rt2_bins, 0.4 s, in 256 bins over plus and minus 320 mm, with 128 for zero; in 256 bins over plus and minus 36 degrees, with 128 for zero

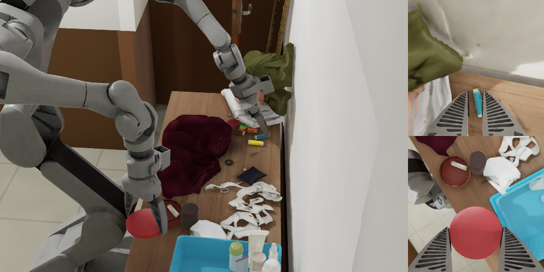R 426 -406 153, 0 1 -100, 91 -42 0, 109. L 690 252 35, 41 12 -90, 28 -96 0, 29. Camera 787 -1484 1261, -15 79 -59, 98 18 0

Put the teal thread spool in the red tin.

0 128 128 128 128 128 128 77 128 128 125 128 128 128 194
